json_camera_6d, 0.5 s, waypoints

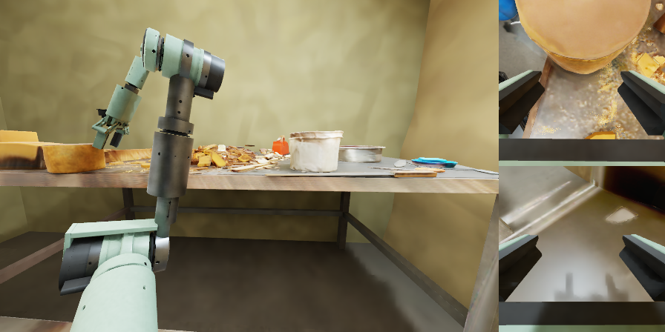R 791 719 265, 54 55 64, 69 15 -71, 75. L -457 -61 542, -44 90 5, -23 -16 96, 75. Base. Head 46 10. Camera 97, 0 -99 -15
{"right": {"position": [0.791, 0.719, 0.265], "rotation": [0.481, -0.823, 0.303, 0.693, 0.145, -0.706], "gripper": 0.075}, "left": {"position": [-0.457, -0.061, 0.542], "rotation": [-0.871, -0.409, -0.273, -0.226, -0.161, 0.961], "gripper": 0.075}, "base": [0.000, 0.000, 0.000], "head": [0.803, 0.175]}

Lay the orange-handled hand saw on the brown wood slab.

{"right": {"position": [0.791, 0.719, 0.265], "rotation": [0.481, -0.823, 0.303, 0.693, 0.145, -0.707], "gripper": 0.075}, "left": {"position": [-0.376, -0.141, 0.677], "rotation": [-0.832, -0.542, 0.119, 0.332, -0.313, 0.890], "gripper": 0.075}, "base": [0.000, 0.000, 0.001], "head": [0.802, 0.174]}
